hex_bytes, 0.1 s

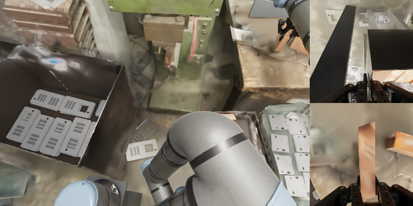R 593 670 688, 0 100 -1, 92 -1 -38, 29. L 250 860 -10, 65 76 -1, 1 0 100, 6. Camera 762, -6 88 47, 100 7 0

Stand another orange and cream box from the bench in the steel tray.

800800800800800800FFE800800800800800800FFF
